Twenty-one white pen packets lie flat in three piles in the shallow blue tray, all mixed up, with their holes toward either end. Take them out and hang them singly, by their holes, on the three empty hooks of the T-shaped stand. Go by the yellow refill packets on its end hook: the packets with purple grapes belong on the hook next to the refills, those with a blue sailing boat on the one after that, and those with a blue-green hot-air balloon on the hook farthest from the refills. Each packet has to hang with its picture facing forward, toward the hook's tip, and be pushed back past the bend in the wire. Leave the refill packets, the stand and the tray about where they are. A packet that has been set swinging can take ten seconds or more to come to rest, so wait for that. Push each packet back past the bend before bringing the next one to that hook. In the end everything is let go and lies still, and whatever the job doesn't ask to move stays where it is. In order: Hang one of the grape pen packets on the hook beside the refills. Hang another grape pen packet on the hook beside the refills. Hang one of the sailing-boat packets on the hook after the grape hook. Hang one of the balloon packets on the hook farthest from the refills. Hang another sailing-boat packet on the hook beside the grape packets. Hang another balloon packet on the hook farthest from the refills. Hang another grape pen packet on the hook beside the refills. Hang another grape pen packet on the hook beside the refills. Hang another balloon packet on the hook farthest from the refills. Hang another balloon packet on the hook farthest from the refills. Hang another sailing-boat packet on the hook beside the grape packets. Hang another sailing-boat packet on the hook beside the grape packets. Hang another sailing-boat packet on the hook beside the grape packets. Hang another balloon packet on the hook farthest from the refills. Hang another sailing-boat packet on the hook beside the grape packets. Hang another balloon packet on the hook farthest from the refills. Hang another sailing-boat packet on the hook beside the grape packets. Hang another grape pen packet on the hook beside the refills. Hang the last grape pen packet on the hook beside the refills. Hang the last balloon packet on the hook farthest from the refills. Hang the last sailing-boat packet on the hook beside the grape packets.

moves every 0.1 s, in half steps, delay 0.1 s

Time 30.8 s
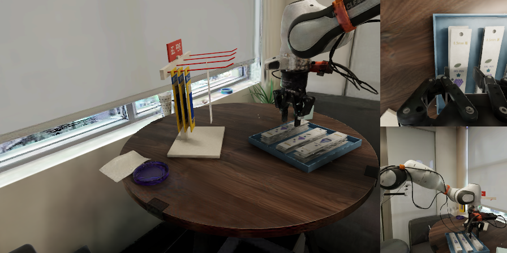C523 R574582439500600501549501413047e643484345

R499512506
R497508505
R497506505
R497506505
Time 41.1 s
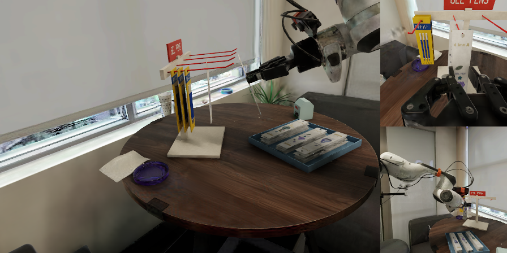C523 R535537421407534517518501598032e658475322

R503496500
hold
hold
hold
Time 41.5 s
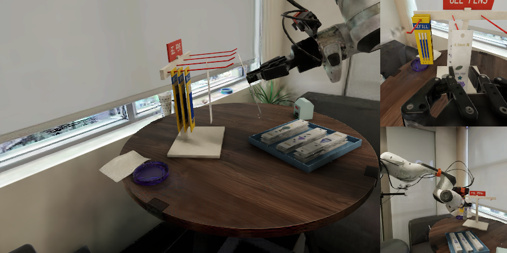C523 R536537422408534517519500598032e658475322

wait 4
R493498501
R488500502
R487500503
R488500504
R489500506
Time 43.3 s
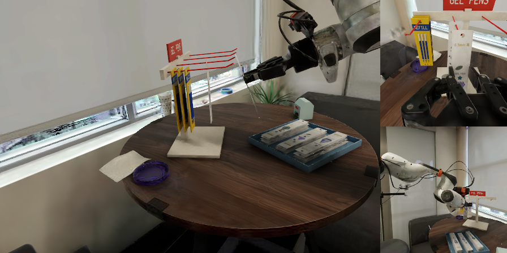C523 R534537422407534517518500598032e656475323

R499498498
hold
R498498497
R496500498
R493500498
R493502498
R492504499
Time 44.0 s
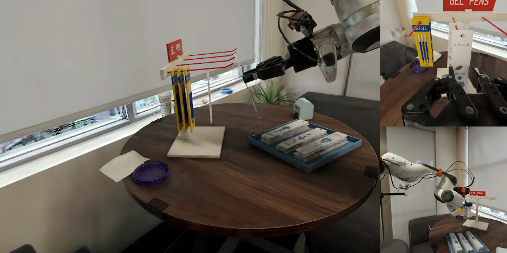C523 R533537422407533517518500598032e656475323

R491506502
R490506503
R491504502
R494504502
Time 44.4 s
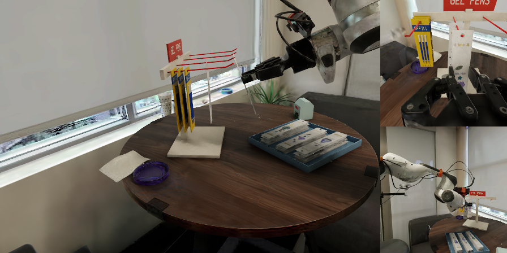C523 R532538422407533517518501598032e655475323

R496502501
hold
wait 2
R491504502
R485508504500502503490
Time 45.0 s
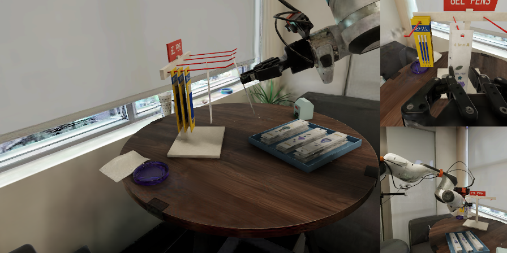C523 R531538422407533517518501598032e655475324

R472512507503502513490
R465516510505502522490
R447514514508500532490
R437512514507498538490
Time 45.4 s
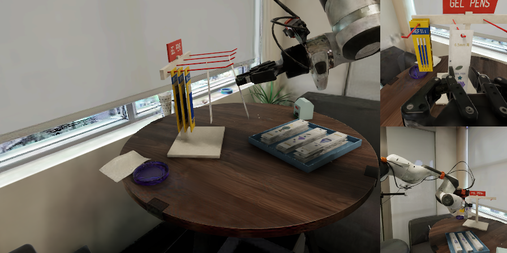C523 R528539423405526519520501598032e652476326

R450506514506498531490
R454504516507496528490
R458498515507496525490
R464498513506498523490
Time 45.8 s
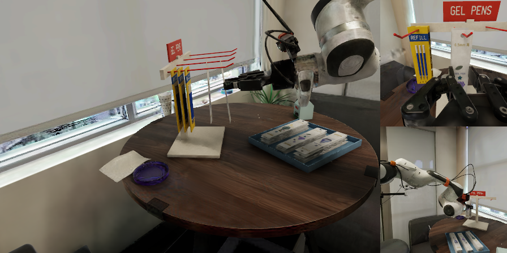C523 R519540424403510520520502598032e646478330

R469498512506498521490
R480496511504498515490
R483496508502498509490
R486496508
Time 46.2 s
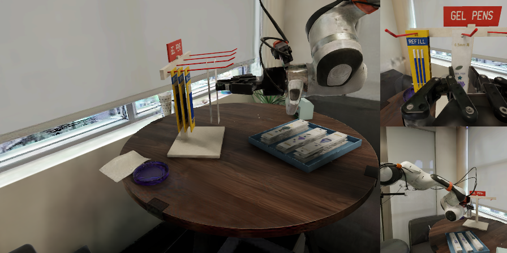C523 R514541425402501520520501598032e642480334

R485496507
R482498504
R481498502
R483500501
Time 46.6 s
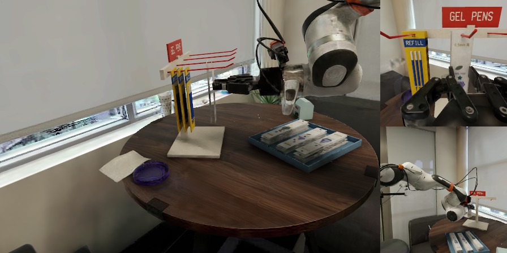C523 R512540426402500520520501598032e640481335

R488500502
R494500499
hold
hold
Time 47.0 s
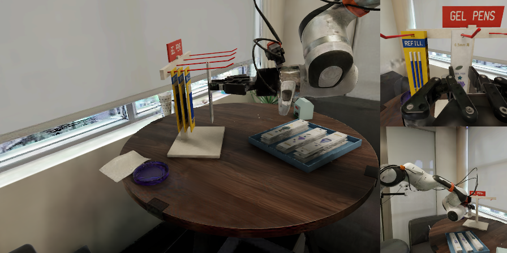C523 R511541427402500519519501598032e639482336

hold
R500498497501498502515
R500498497501498502515
R529498492500498500515
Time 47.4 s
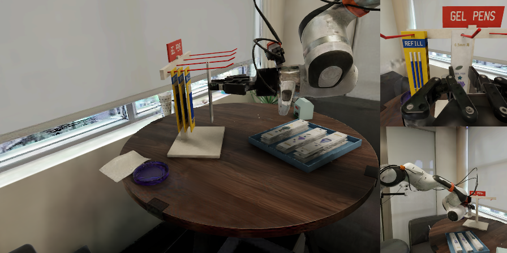C523 R510540426402500519519501598035e639482336

R560500488500500500509
R585506481503494485500
R604510474505488468500
R612512465508482455500
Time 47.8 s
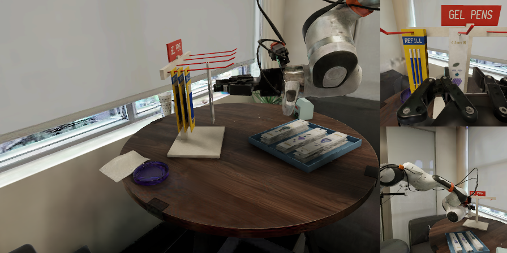C523 R515542427402502518518499598047e641481335

R615514462505482448500
R611520460505484445500
R610528462507486444500
R608536463507486444500
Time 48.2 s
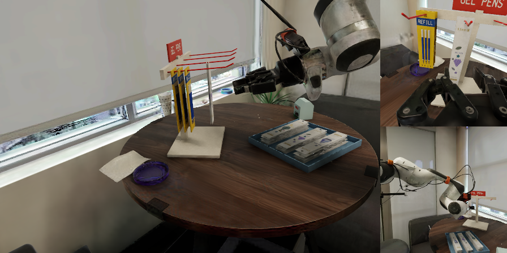C523 R528544423404525508506491599047e649477330

R607540464507486444500
R608542468507488444500
R607540471507488444500
R606540472509488444500
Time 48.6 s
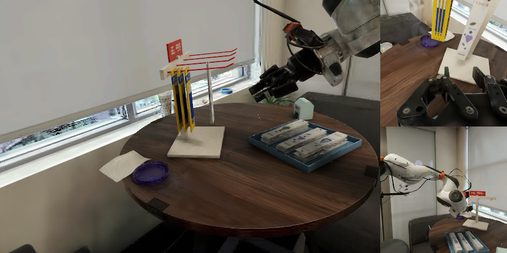C523 R540550419414551500492486599047e655475325

R603540472509488444500
R602540471508488445500
R599542467508486445500
R599542467508486445500
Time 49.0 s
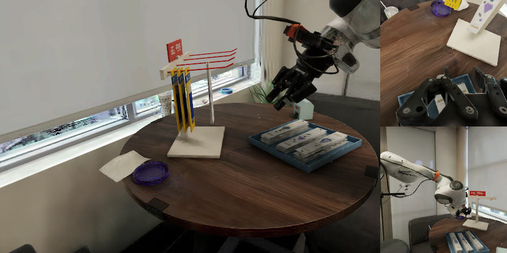C523 R552557416432573497480485597047e659475322

R598544469508486445500
R593544470508486445500
R593546472511486446500
R590548475511486446500
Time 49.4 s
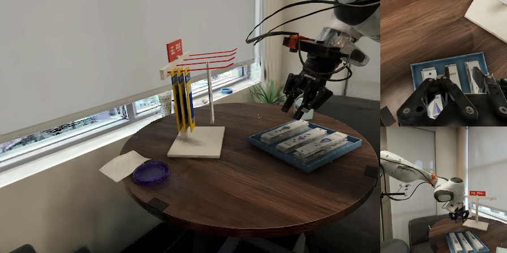C523 R565566412457590494465489593047e660474321

R585550476511488446500
R566534483509492460500
R555532489508494465500
R549532494508494468500
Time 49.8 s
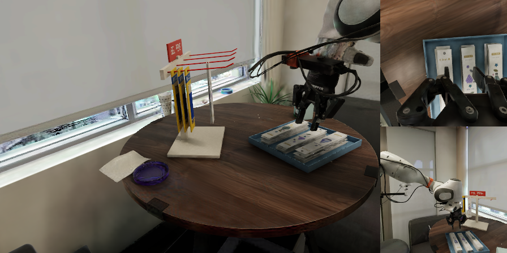C523 R573572409477597495457494590047e659474321

R549534497508494468500
R540530499509496473500
R531526501508498478500
R527520502506500482500
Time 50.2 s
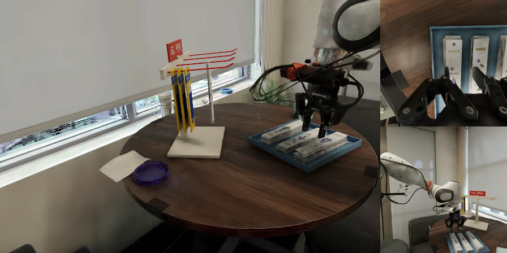C523 R578577407490599497452498588047e658475321

R525518503504500486500
R524516504506500488500
R522514505505500491500
R521514504505502491500
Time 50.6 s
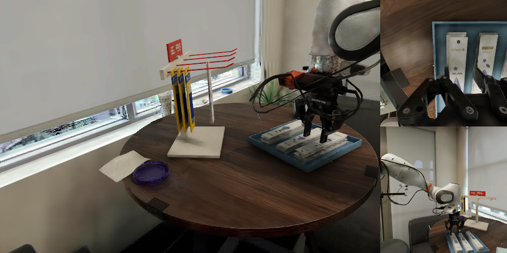C523 R579581407495600497450500587047e656475322

R519512505505502491500
R518506506507502492500
R515502506508502494500
R515498506506502495500
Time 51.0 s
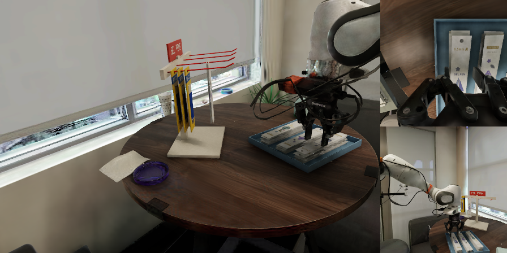C523 R580583407497600497450501587047e656475323

R515496506508502497500
R513496507508502497500
R513496507508502497500
R512496506506502498500
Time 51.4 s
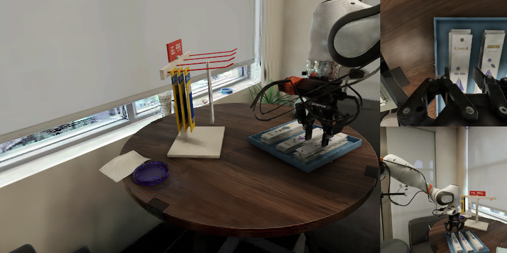C523 R580583407498600498450501587047e656475323

R508496504
R506494501
R503496500
hold
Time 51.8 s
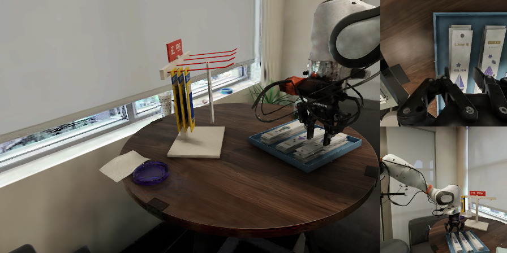C523 R582583407500600499451501587047e656475323

hold
hold
hold
hold
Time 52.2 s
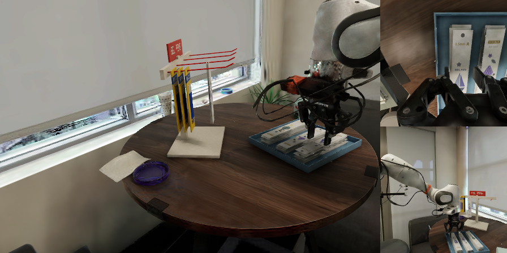C523 R582583407499600500451499587047e657475322

hold
R498506501
R497512502
R497518502
R497518502
R497514502
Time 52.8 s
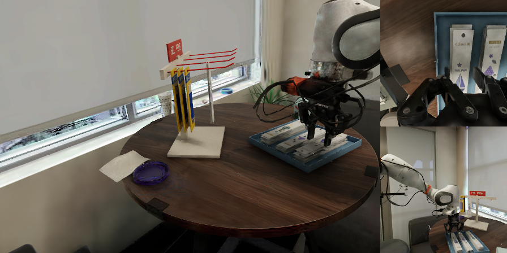C523 R582584407499600500451499587047e657475322

R495510504
R495508504
R495506504
R495506504
R495506504
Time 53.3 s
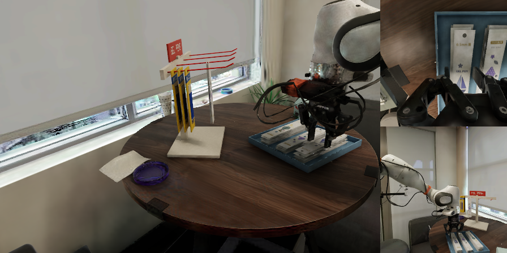C523 R582584407499600500451499587047e657475322

R495504504
R495502504
R495498504
R497496502
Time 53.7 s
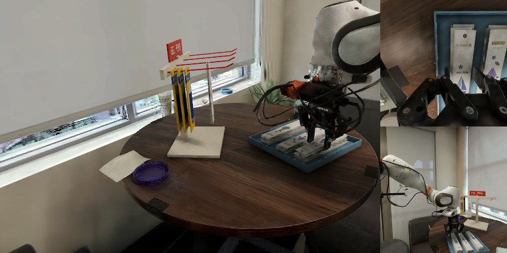C523 R582586407499600500451500587047e656475323

R497496502
R497496502
hold
hold
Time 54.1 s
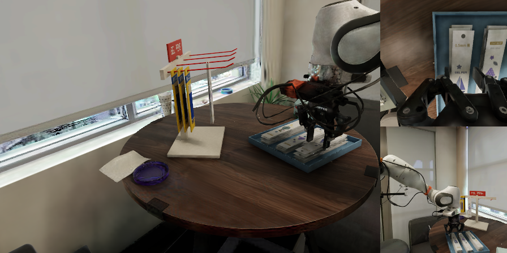C523 R581585408499600500451499587047e656475323

hold
hold
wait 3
R503500498499500498460
R503500498499500498460
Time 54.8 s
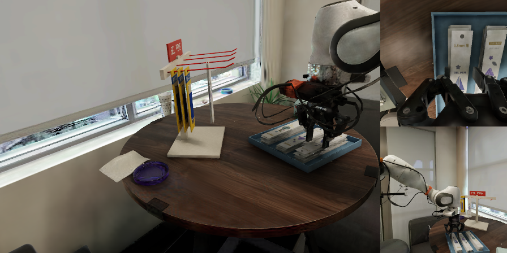C523 R581585408499600500451499587046e656475323

R503500498499500498460
R503500498499500498465
R502500499499500498468
R502500499499500498468
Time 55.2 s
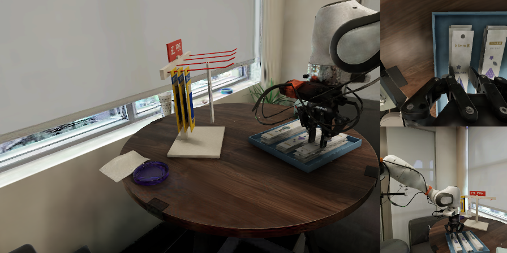C523 R581585408499600500451500587032e656475323

R500470500499500498468
R500440500
R492414509497508515490
R484400515496516531490
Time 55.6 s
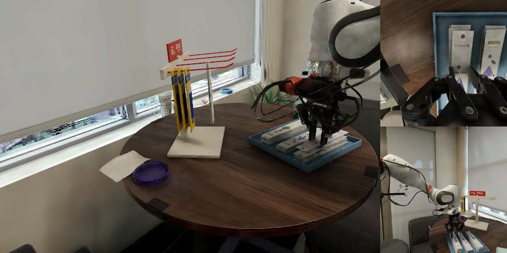C523 R581582408500600499451501587032e656475323

R476400524493522546490
R473406534491524550490
R468414543491522553490
R460422552492522555490
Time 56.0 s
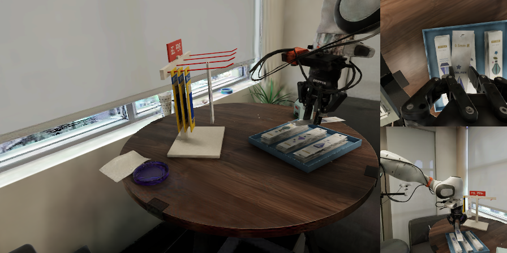C523 R577568412481598497462496592032e660474320

R452430558493522556490
R447434565496524557490
R443438570498526555490
R443442576497526554490
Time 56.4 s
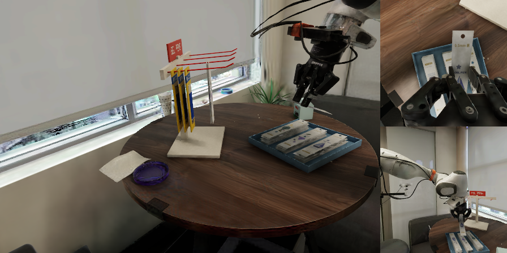C523 R570556418455589495475493597032e661474321

R440446578497526554490
R439448581497528554490
R436452584497528551490
R436454584497530551490
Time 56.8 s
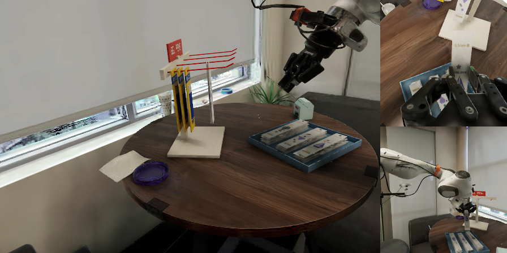C523 R559546428430572499491493599032e659475324

R458470566500522536490
R460476562500522533490
R460478559499522531490
R461478557499522531490
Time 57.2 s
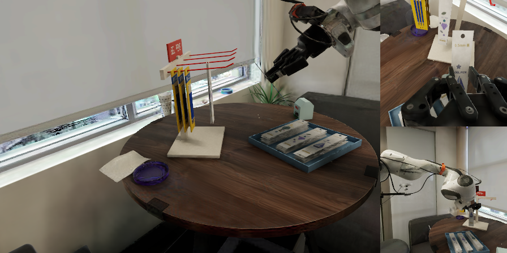C523 R552541434419559503501495600032e656476328

R463486553501522530490
R469492548501522527490
R475496543501520524490
R483500536501518520490
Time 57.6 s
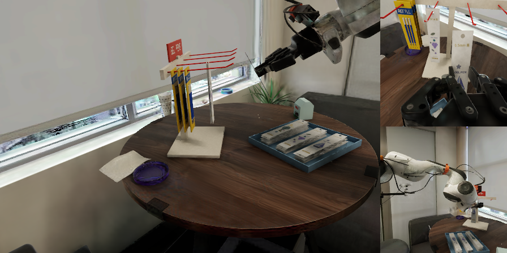C523 R545538438411545508508499600032e654477330

R490502533501516514490
R494504531503516510490
R494504528502516509490
R490506526502514509490
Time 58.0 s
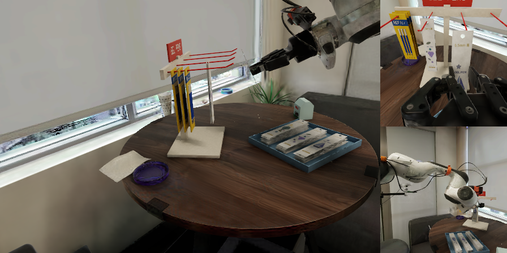C523 R541536440408538511512501599032e652477332

R490508526503514508490
R496510524504514505490
R502512522504512502490
R506512521503510500490
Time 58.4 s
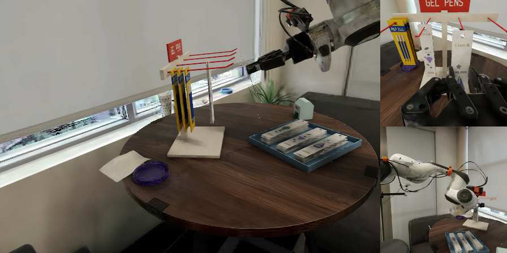C523 R539536441407534512514502599032e651478333

R509510521503510498490
R511510520503510498490
R511512520503510498490
R508510514502508499490
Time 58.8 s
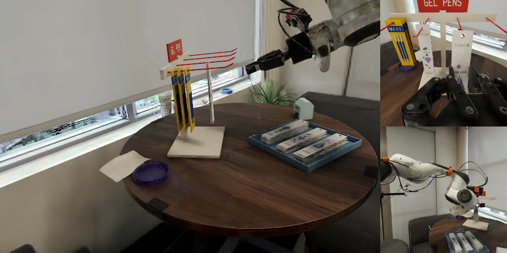C523 R539536442407534514516502599032e651478333

R506510508
R504506502
R503504500
R503500498
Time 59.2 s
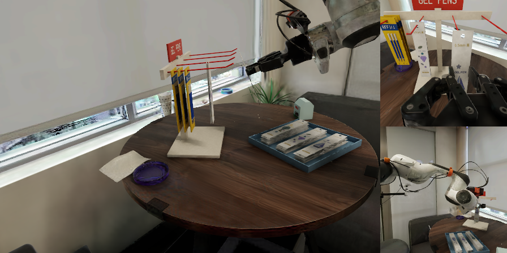C523 R539537444408534517518501598032e650478333

R503500498
R503500498
R503500498
R503500498
R502500496
R502500496
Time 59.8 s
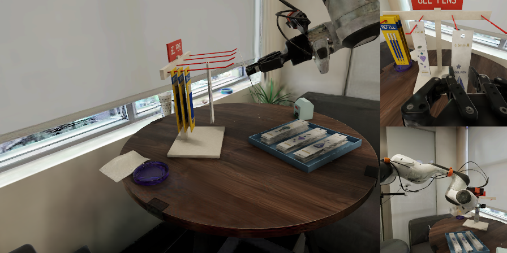C523 R540537444408534517519501598032e650478333

R502500496
R502500496
R502498496
R502498496
R502498496
R502496496
R496496498
R489496499
R487498500
R488498502
R494498505
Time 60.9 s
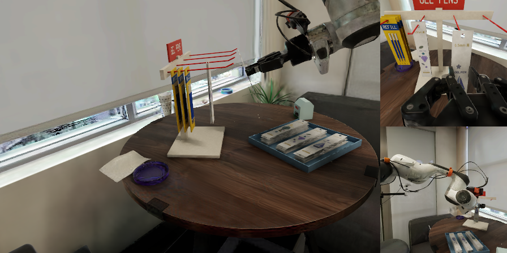C523 R539537443407534517518501598032e650478333

R495498507
R495498507
R493498508
R493498508
R493498508
R493498508
R493498508
R493500508
R493502508
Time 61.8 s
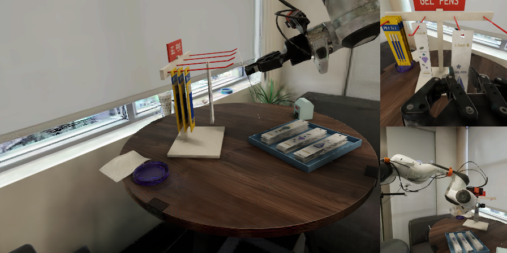C523 R539537443407534517518501598032e650478333

R494504505
R492504503
R492504503
R494502502
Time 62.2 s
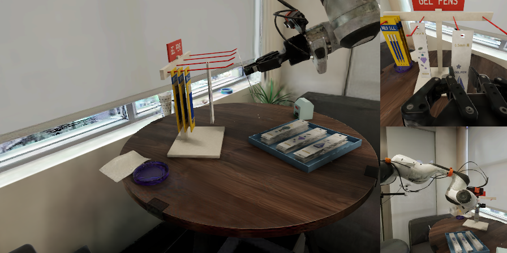C523 R538537444408534517518501598032e649478333

R494500502
R496500501
R493500501
R493502501
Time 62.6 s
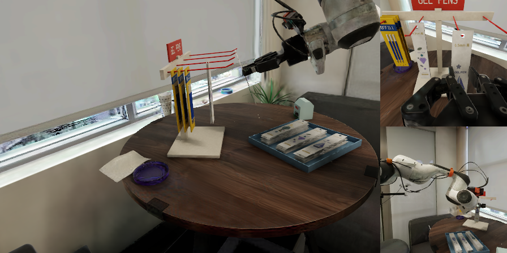C523 R537537444408534517518500598032e649479334

R493502501
R494502499
hold
hold
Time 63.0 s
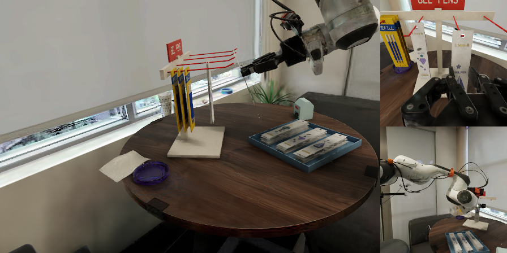C523 R536538444408534517518501598032e648479335

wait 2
R494502502500500503490
R487506503501500504490
R475510504504500515490
R465514507506500523490
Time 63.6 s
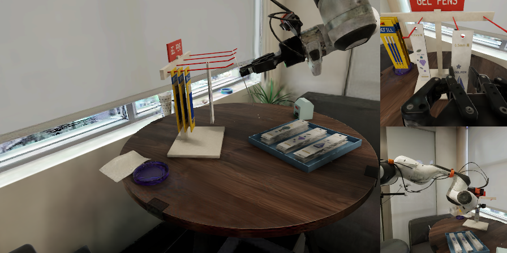C523 R535538444407532518519502598032e647479335

R447514511510498533490
R433512512512496541490
R426506516514496543490
R428504519514496540490
